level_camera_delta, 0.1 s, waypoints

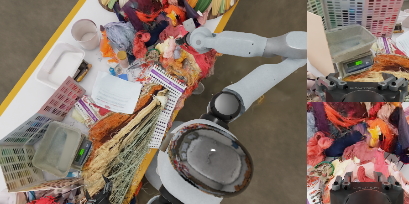R 152 1039 607, -17 85 50, 90 -8 44, 51. L -288 1062 -154, -55 58 60, 73 -2 68, 101. Camera 1265, 0 97 23, 100 0 0

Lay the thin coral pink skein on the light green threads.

R494542505501496494499
